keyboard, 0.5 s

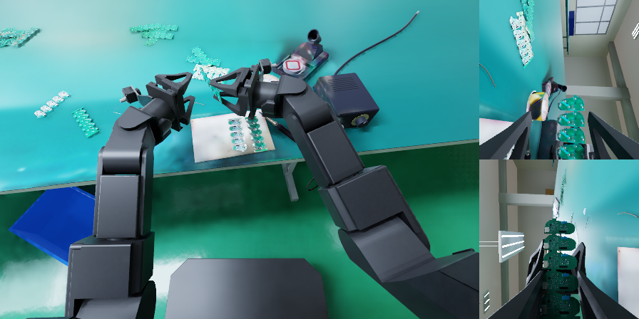R -51 337 376, -96 9 28, 10 99 2, 36. L -119 349 393, 46 13 88, 9 -99 10, 61. Base. Camera 460, 0 87 50, 100 0 0

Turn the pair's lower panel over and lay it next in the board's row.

R> d16 f8 s9 i6 e3 l15 x6 L> a63 f5 s11 k8 q3 j13
